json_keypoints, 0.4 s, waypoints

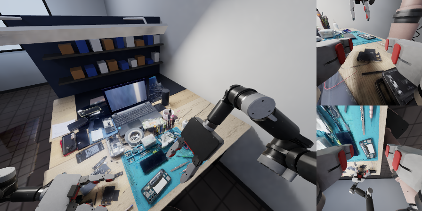R 303 -91 126, -18 41 -90, -92 -39 1, 106. L 227 234 40, 4 -99 -17, -100 -3 -3, 106. Base. Camera 77 1 691, 78 -1 -62, -2 -100 0
{"right": {"points": [324.0, -139.9, 233.4, 360.7, -66.8, 125.4, 244.6, -115.6, 126.3]}, "left": {"points": [221.9, 352.6, 60.2, 163.6, 232.2, 38.0, 289.5, 236.5, 42.0]}, "base": [0.0, 0.0, 0.000]}

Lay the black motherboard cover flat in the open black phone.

{"right": {"points": [324.2, -139.7, 233.6, 360.9, -66.4, 125.6, 244.7, -115.2, 126.6]}, "left": {"points": [220.1, 357.4, 51.1, 172.3, 237.4, 29.3, 277.1, 241.0, 32.6]}, "base": [0.0, 0.0, 0.001]}
